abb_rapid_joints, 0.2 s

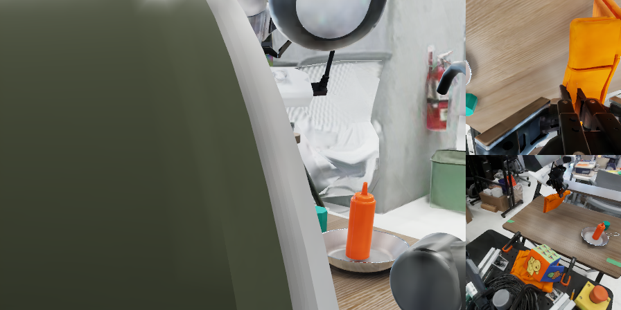R joints -5 25 13 -121 -50 157 77, 634 83 163, 35 -16 -92, 44 90 1, 9. Camera -3 577 370, 75 -63 -23, -64 -77 0
MoveAbsJ [-5.2,24.6,12.9,-121.2,-50.1,157.4,76.7], vmax, fine, tool0;
g_MoveTo 9.5;

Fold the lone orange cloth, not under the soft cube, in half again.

MoveAbsJ [-6.5,22.2,14.2,-123.1,-48.1,156.4,74.4], vmax, fine, tool0;
g_MoveTo 0.3;
